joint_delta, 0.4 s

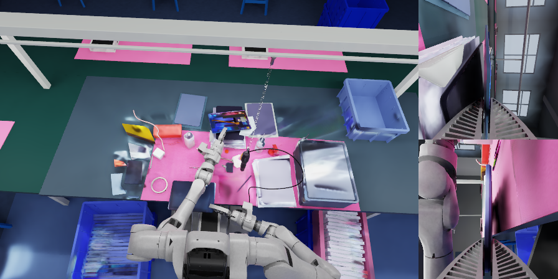R joints -115 -59 -23 -107 103 -29 38, 258 -9 37, 34 94 -8, -2 -7 -100, 11. L joints 79 -5 24 -81 -88 -6 4, 706 -62 107, 94 -32 -10, 10 -3 99, 9. Camera -104 -6 1400, 50 2 -87, 6 -100 1

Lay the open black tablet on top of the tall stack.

R503496502497507493493490 L499496503496504490512492
